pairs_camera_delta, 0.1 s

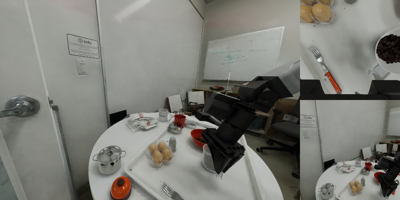R 225 218 315, -30 88 36, 90 14 40, 26. Camera 400, 2 -97 -25

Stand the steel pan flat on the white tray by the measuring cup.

position x=+33 y=-26 z=+23 rotation rx=-0.8 ry=+13.5 rz=+5.5 grip=+1
